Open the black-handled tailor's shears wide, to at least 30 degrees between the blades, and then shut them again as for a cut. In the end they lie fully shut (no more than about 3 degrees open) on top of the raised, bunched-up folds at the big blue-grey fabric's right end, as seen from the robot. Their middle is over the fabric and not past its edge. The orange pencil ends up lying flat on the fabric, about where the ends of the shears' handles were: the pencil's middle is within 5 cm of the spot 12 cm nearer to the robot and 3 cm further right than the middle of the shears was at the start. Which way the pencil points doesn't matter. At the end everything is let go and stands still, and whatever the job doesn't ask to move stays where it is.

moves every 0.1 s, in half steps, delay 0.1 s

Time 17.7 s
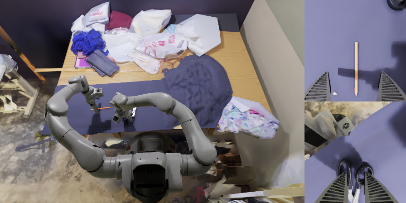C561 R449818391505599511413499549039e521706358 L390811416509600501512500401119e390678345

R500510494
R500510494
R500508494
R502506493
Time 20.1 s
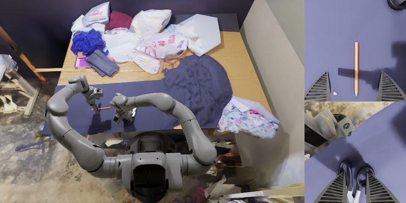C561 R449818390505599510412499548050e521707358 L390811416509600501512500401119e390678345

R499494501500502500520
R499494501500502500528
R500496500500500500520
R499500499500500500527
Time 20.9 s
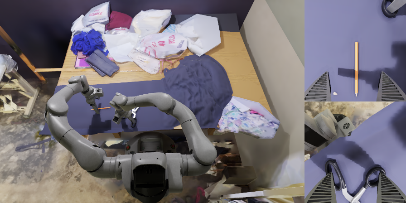C561 R449818391505599511412499548106e521706359 L390811416509600501512500401119e390678345

hold
R500504500500500500482
R500508500500500500482
R500506497500500500472
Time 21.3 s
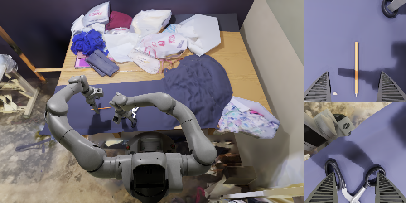C561 R449818391505599511413499548092e521706358 L390811416509600501512500401119e390678345

R499504499500500500481
R500502500500500500472
R501504501500500500482
R501504499500500500473
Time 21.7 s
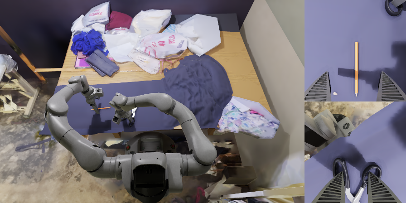C561 R449818390505599510413499549051e521707358 L390811416509600501512500401119e390678345

R501504499500500500481
R501504501500500500473
R501504501500500500483
R501502501500500500479
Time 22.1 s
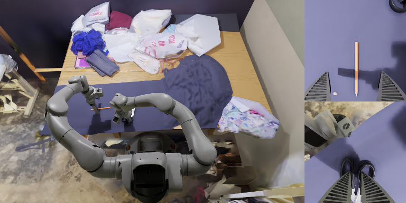C561 R449818390505599510413499549021e521707358 L390811416509600501512500401119e390678345

R500500500500500500480
R500500500500500500480
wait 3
R500490500
R501480501
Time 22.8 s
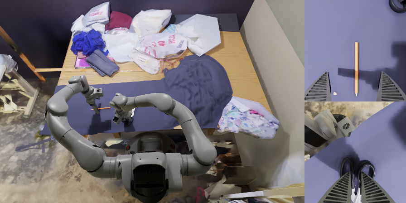C561 R449818390505599510413499548021e521706359 L390811416509600501512500401119e390678345

R501460501
R500442503
R500426506
R501416507
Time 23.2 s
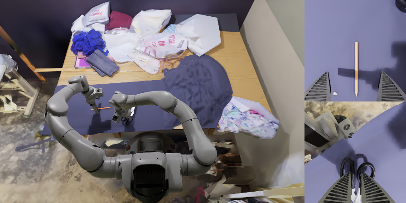C561 R449811389505599510412500548021e522702360 L390811416509600501512500401119e390678345

R501410510
R501408510
R501442507
R500476506e499472499
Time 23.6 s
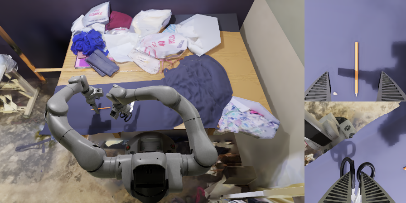C561 R449796390505599510412500548021e524693361 L390811416509600501512500401119e390678345

R501492501e497482497
R497492506
R496494501
R497496500
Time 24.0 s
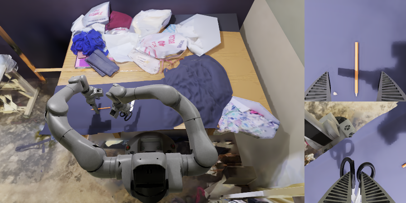C561 R449794390505599510413500549021e524690361 L390811416509600501512500401119e390678345

R497496500
hold
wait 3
R507498513e507500502
R526494547503500503490e525498509
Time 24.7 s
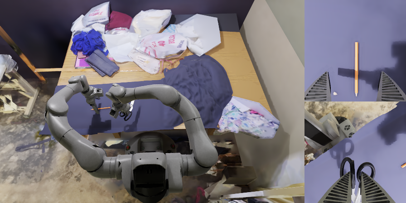C561 R449794391505599510413499548021e525689361 L390811416509600501512500401119e390678345

R561490594506502503490e552494516
R596486636510502502490e576492521
R632482659511504503490e597490523
R672482662511504503490e620490517
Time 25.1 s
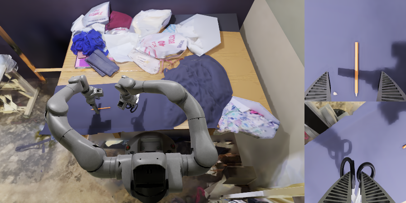C561 R463792410503599514413496548021e535688364 L390811416509600501512500401119e390678345

R709484654508504500490e633492507
R739490631504506499490e637496495
R757496598501506499490e642498482
R768506557499506499490e642502468
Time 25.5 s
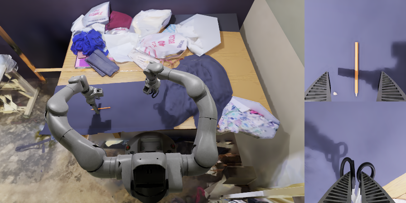C561 R512790440504598519414494550021e564687363 L390811416509600501512500401119e390678345

R760514518496506499490e632506458
R742520485492506500490e617510451
R710524460489506500490e595512449
R673524449489506500490e577512453
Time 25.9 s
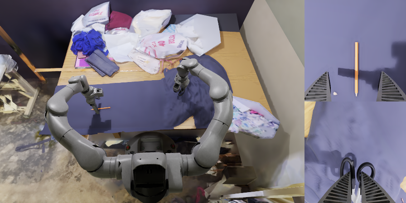C561 R560794439506599513415498553021e586689356 L390811416509600501512500401119e390678345

R625520451493504501490e559510460
R574512467496502501490e536506474
R530504485e514504489
R509502497
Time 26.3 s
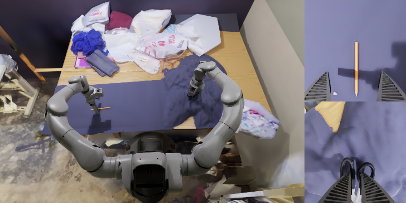C561 R576797432506599509416500554021e595690350 L390811416509600501512500401119e390678345

R506502500
hold
hold
R503504500
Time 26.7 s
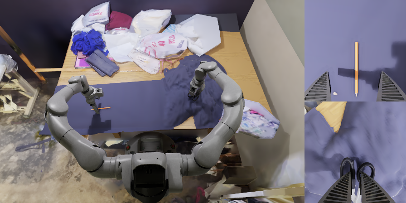C561 R577797432506599509416500554021e595690350 L390811416509600501512500401119e390678345

R500508500
R500510500
R500508500
R500508500
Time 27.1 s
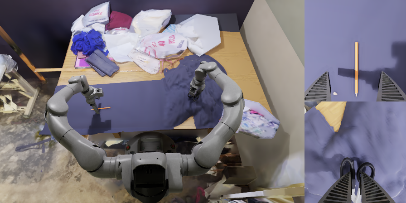C561 R577798432506599509416500554021e595691350 L390811416509600501512500401119e390678345

R500510500
R500512500
R500508500
R501508501
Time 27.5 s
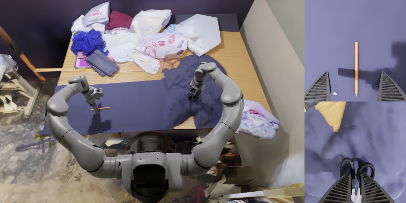C561 R577799432505599509416500554021e595691350 L390811416509600501512500401119e390678345

R501510501
R501512501
R501508501
R501508501
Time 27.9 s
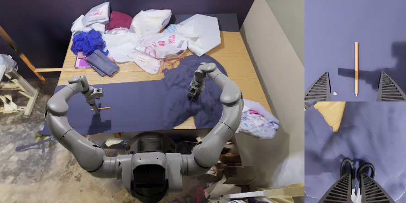C561 R577800432505599509416500554021e595692350 L390811416509600501512500401119e390678345

R501510501
R501512501
R503510503
R503510503
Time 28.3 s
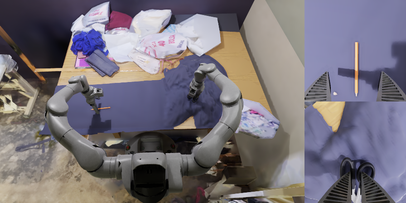C561 R577802432505599509416500554021e595692350 L390811416509600501512500401119e390678345

R503510500
R501512501
R501512501
R503512500
